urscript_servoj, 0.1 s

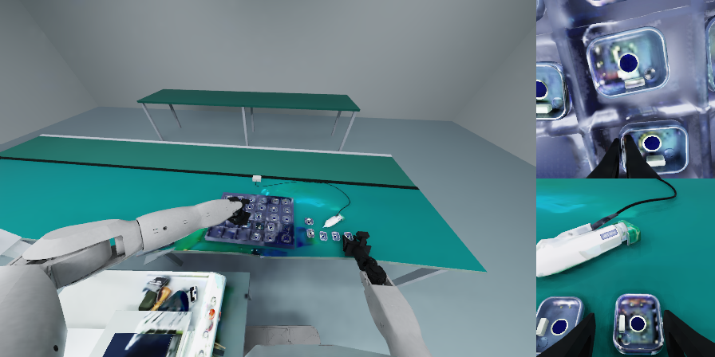R joints 23 -13 -7 103 -15 -15 0, 494 -356 28, 91 -6 -41, -7 -100 -1, 50. L joints 61 47 -95 -89 113 43 -39, 579 198 28, 17 -6 -98, -28 -96 1, 5. Torso joints -239. Base. Camera 158 59 777, 72 0 -70, 0 -100 0
servoj([0.3996, -0.2236, -0.1163, 1.7899, -0.2665, -0.2664, -0.0086]) # right
rq_move(113) # right
servoj([1.0690, 0.8216, -1.6511, -1.5481, 1.9734, 0.7527, -0.6858]) # left
rq_move(240) # left
set_torso([-0.239])
set_base([0.000, 0.000, 0.0000])

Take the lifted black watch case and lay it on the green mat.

servoj([0.4105, -0.2548, -0.1236, 1.8516, -0.2737, -0.3027, 0.0209]) # right
rq_move(109) # right
servoj([1.0690, 0.8228, -1.6511, -1.5551, 1.9753, 0.7527, -0.6863]) # left
rq_move(255) # left
set_base([0.000, 0.000, -0.0006])
